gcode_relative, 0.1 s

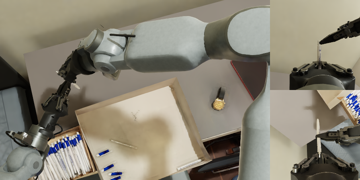R 534 92 266, 29 50 -81, -80 59 9, 12. L 519 79 213, 76 -65 -4, -55 -67 50, 9. Camera 152 -24 1248, 25 -8 -96, -32 -95 0

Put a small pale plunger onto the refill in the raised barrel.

T1 G91 G1 X-7.6 Y-3.9 Z8.0 A0.5 B0.0 C0.3 S19.0
T2 G91 G1 X0.0 Y0.0 Z0.0 A0.0 B0.0 C0.0 S0.0
